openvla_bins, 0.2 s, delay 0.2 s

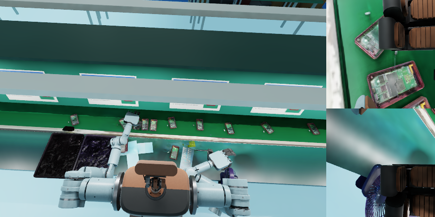R 385 358 1232, 0 59 81, -100 0 1, 145, tips -79 -43 124, -126 -204 92, -101 -217 86, -14 -82 62, 5 -92 52. L -240 124 1495, -25 63 73, -20 -77 60, 116, tips -78 57 118, -105 186 106, -80 199 102, -12 82 61, 8 92 53. Camera 1338, 3 -57 -82

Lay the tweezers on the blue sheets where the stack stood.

128 128 128 128 128 128 254 128 128 128 128 128 128 128 128 128 128 128 128 128 128 128 128 122 120 129 128 128 208 128 128 128 128 128 128 128 128 128 128 128 128 128 128 128
